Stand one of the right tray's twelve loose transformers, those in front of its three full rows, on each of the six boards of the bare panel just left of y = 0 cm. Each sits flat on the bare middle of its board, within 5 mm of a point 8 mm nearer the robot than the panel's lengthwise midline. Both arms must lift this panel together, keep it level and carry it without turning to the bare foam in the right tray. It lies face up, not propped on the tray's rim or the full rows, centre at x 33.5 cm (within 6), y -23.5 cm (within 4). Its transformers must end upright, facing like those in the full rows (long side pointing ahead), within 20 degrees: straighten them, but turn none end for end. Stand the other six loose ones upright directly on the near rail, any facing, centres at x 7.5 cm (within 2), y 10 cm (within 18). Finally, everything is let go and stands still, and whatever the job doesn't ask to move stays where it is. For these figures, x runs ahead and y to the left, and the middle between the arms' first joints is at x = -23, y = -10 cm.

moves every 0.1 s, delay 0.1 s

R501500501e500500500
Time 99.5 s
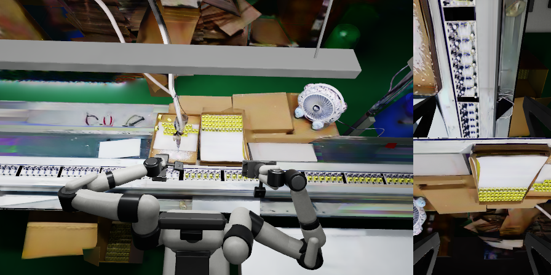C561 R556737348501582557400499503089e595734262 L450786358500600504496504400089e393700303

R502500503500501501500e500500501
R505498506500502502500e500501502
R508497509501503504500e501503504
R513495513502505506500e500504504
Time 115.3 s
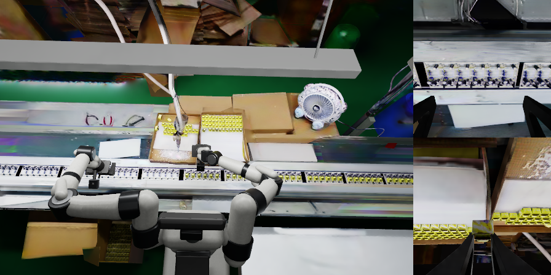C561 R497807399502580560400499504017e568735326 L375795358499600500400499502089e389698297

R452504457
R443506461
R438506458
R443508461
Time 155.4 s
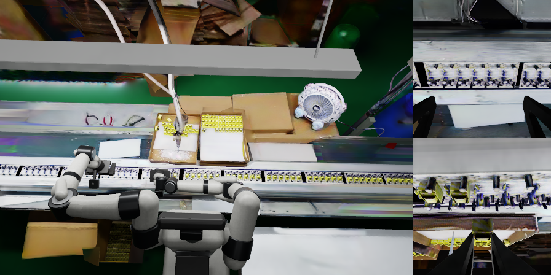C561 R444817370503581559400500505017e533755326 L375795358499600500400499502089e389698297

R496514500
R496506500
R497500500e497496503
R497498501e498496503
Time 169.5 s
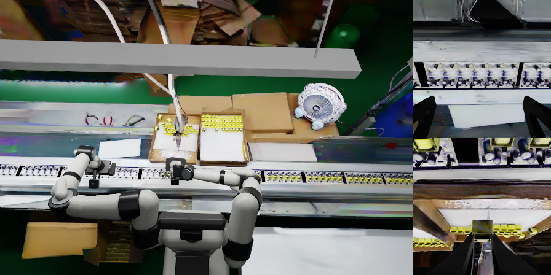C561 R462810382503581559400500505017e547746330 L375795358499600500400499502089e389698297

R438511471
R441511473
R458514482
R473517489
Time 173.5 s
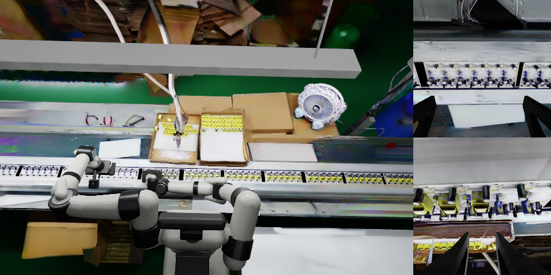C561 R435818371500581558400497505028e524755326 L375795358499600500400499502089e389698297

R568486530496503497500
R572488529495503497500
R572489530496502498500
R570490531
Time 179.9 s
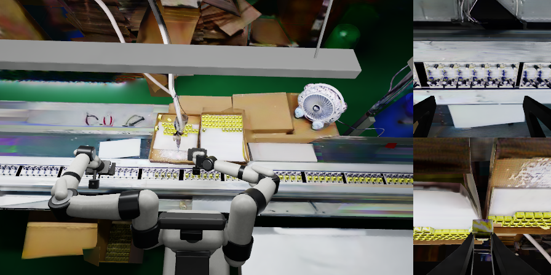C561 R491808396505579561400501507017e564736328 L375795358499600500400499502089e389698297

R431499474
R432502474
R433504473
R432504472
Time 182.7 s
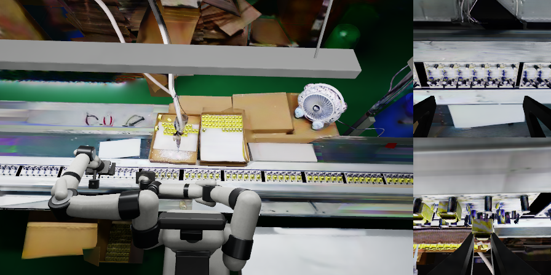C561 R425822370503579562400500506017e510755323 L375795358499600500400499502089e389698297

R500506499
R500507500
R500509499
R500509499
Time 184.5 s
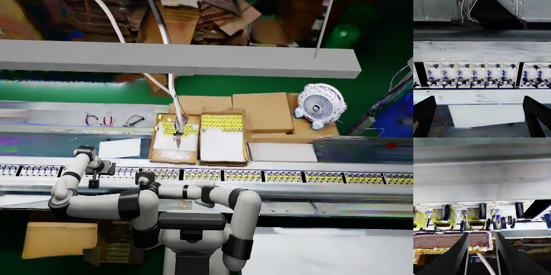C561 R424823370502578562400498505028e510756322 L375795358499600500400499502089e389698297

R528481511498501498500
R547486518496502498500
R565491526496503497500
R571492526495502497500
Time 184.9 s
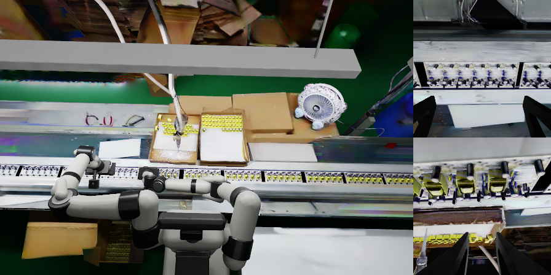C561 R433814374501580560400496506028e522753327 L375795358499600500400499502089e389698297

R572491527495502497500
R571490528497502498500
R570494528
R571498527
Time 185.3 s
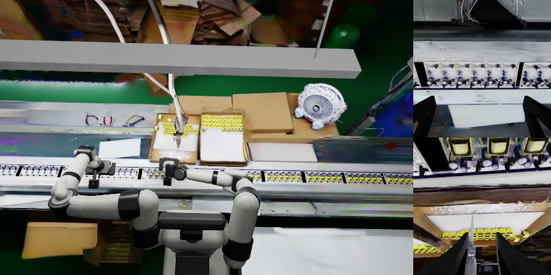C561 R460809383503583556400498509028e544747330 L375795358499600500400499502089e389698297

R571499528
R570497528
R565497534
R561498540501501500500
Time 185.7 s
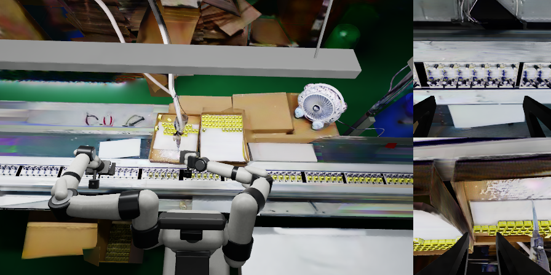C561 R486809394503583555400498508028e562739329 L375795358499600500400499502089e389698297

R557500546503501501500
R555502547503501501500
R553502547503500501500
R551499549504500501500
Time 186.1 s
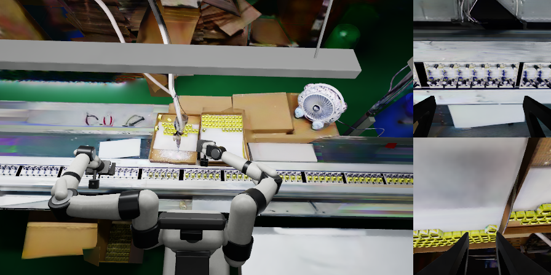C561 R507809412501581558401495509028e568733328 L375795358499600500400499502089e389698297

R547499548503500501500
R542501545503500501500
R520503540
R508507537
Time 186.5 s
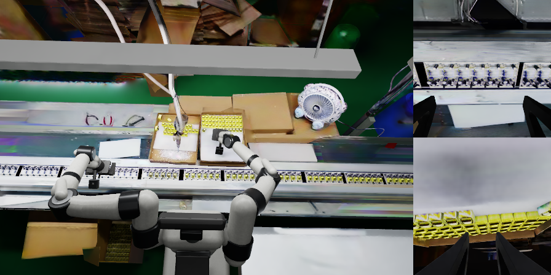C561 R527810431501578563401493509028e564732331 L375795358499600500400499502089e389698297

R497509527
R491509518
R491510508
R493509502500499501500
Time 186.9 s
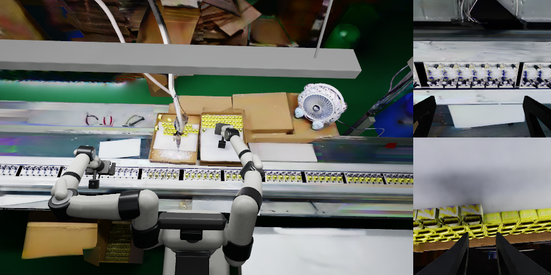C561 R530814442501578563401494509028e550733338 L375795358499600500400499502089e389698297

R496507500
R500507500501500500500
R501505499
R500502499
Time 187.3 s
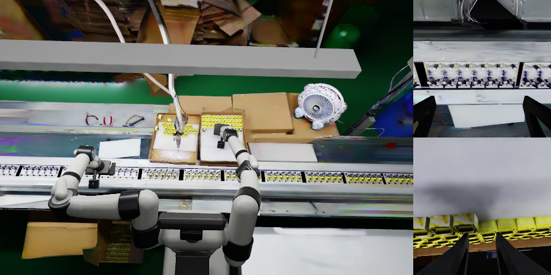C561 R528816443500577564401493508028e546734339 L375795358499600500400499502089e389698297

hold
R501502499
R501502499
R501502499
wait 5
R502502499
R505503499
R504504496
R504504493
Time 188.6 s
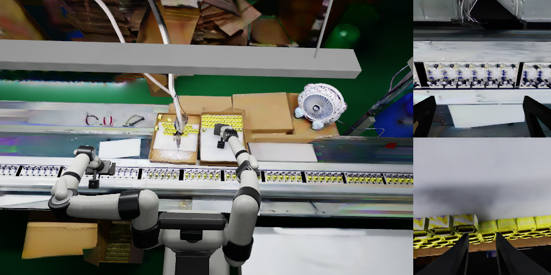C561 R528816443499576565401492507028e547734338 L375795358499600500400499502089e389698297

R503504489497501500500
R505504488496501500500
R505504487496500499500
R506504486496499499500
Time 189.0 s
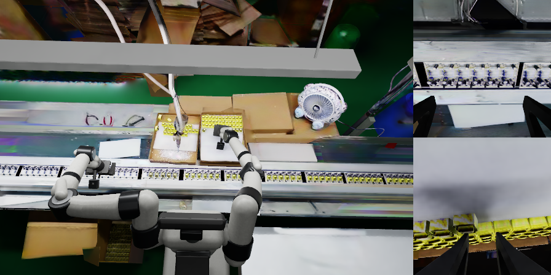C561 R527816440498577564401491508028e551735337 L375795358499600500400499502089e389698297

R506504486496500499500
R506503488496500499500
R506496492497500498500
R505489495
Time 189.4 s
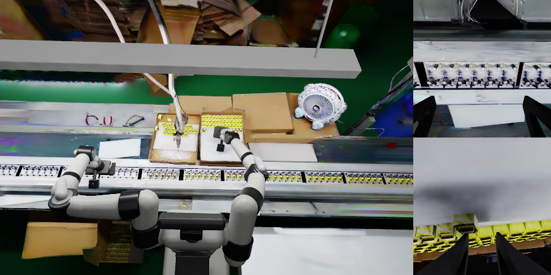C561 R528816436498579561401491508028e555734335 L375795358499600500400499502089e389698297

R506488498
R505488502
R507490502500498497500
R508494500499496494500
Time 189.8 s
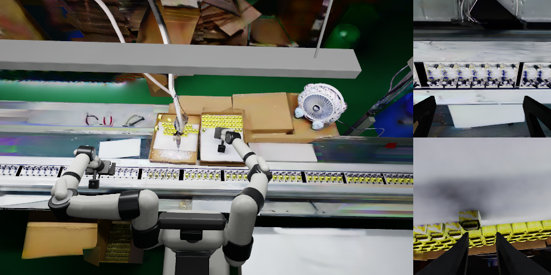C561 R529815434499581559401492508028e558733334 L375795358499600500400499502089e389698297

R508498501499497494500
R507499502500498495500
R504498502500498497500
R498496503
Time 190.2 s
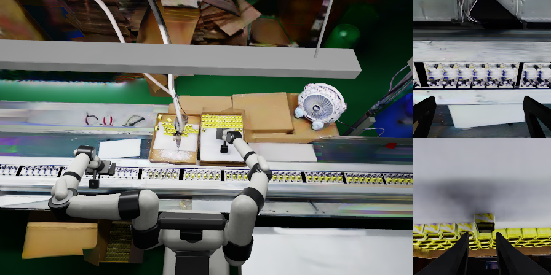C561 R532816433502582557400499506028e558732335 L375795358499600500400499502089e389698297

R499495503
R500494504
R500494504
R500494503
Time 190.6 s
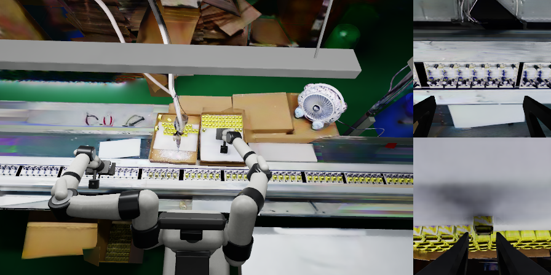C561 R532816433502582557400499505028e558732335 L375795358499600500400499502089e389698297

R499495503
R500498501
hold
hold
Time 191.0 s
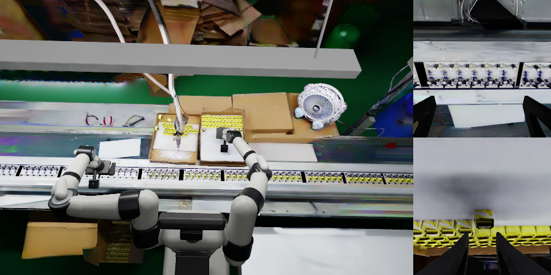C561 R532815434502582558400499505028e557731335 L375795358499600500400499502089e389698297

hold
R499500500500498500509
R498502500500496500509
R499505499500497500506
R499508499500498500500
R499509499
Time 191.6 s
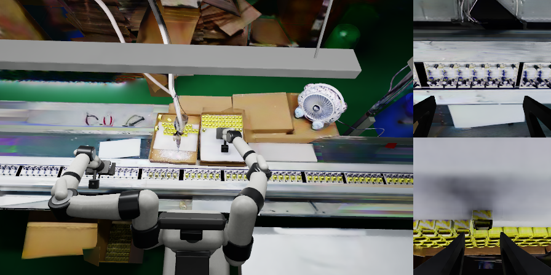C561 R531816434500581558400500500036e557731335 L375795358499600500400499502089e389698297

R499509500
R499506500
hold
R499499502
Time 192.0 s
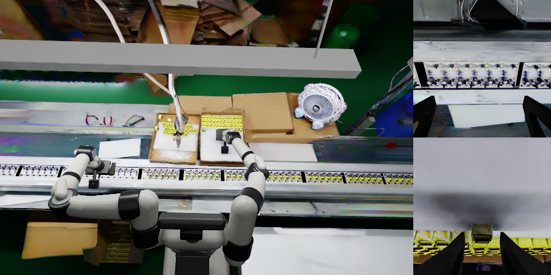C561 R531819433500582557400501499036e555732336 L375795358499600500400499502089e389698297

R500499502
R500499502
hold
hold
hold
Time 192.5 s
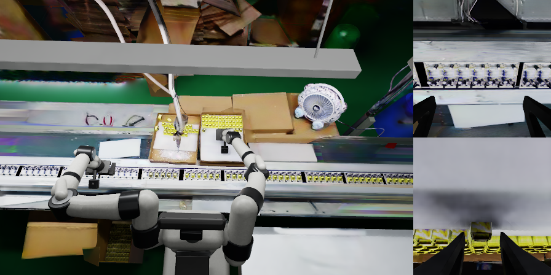C561 R531818434500582558400500499036e555732336 L375795358499600500400499502089e389698297

hold
R500500500501500500474
R500500500501500500474
R501501499500500500485
R502500499500500500493
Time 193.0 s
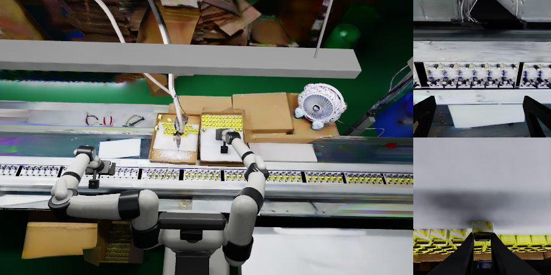C561 R531818434499581558400499500017e555733336 L375795358499600500400499502089e389698297

R502501499500500500493
R502500500500500500493
hold
hold
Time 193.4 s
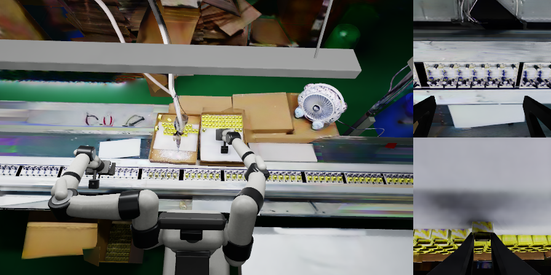C561 R531818434499581558400499500017e556732335 L375795358499600500400499502089e389698297

R499494498
R500488496
R502483487
R505478480
R494481467
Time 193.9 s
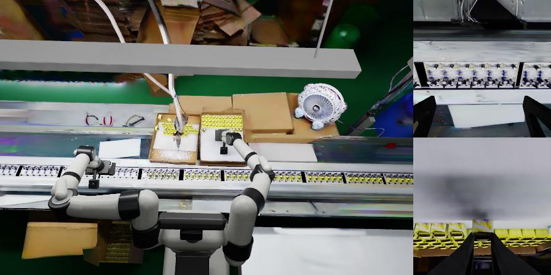C561 R529814430498581558400498498017e562731333 L375795358499600500400499502089e389698297

R485486457500503498490
R463492454
R450495458500502500490
R442495461500503501490
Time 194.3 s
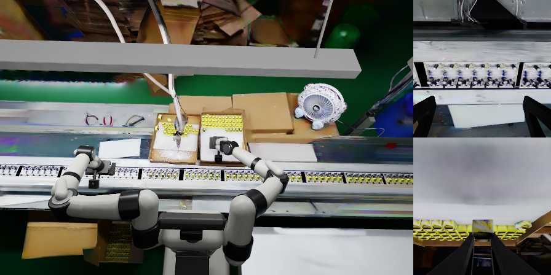C561 R519808414501581559400500501017e572727327 L375795358499600500400499502089e389698297

R441497459
R436498460499501501490
R434499462500501501490
R430500468
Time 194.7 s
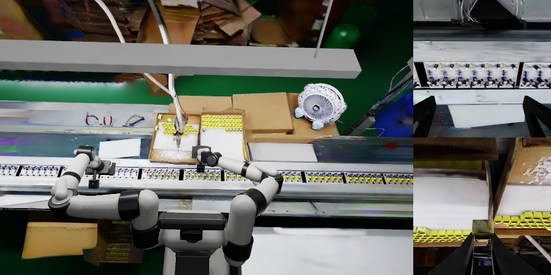C561 R496807399503581559400500505017e567733328 L375795358499600500400499502089e389698297

R427501472
R426500476
R428502475
R427504474
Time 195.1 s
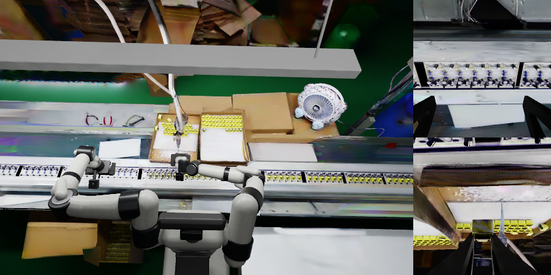C561 R468808388503581559400500505017e551742331 L375795358499600500400499502089e389698297

R426504474
R426505474
R426505473
R430506474
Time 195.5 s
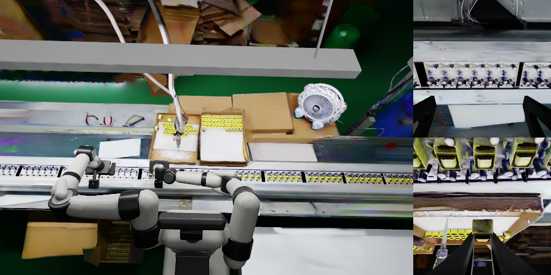C561 R441812379503581559400500505017e527750330 L375795358499600500400499502089e389698297

R433505476
R451509483
R466512488
R484514495
